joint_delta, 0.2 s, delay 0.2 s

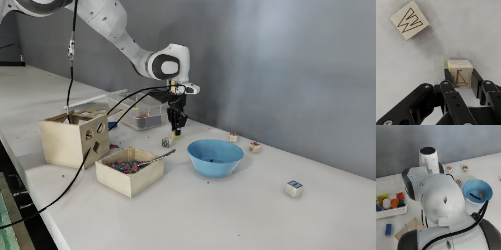R joints -10 30 3 -99 -2 129 9, 664 -76 30, 1 0 -100, 23 97 0, 29. Camera 66 -736 362, 67 67 -32, 71 -70 5

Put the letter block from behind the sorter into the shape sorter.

R499495500495500499499471
